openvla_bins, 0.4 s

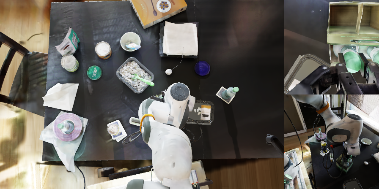R 134 54 1204, 0 18 98, -50 -85 16, 26. Camera 1352, 0 -18 -98

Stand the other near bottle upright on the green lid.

128 118 76 128 128 128 0
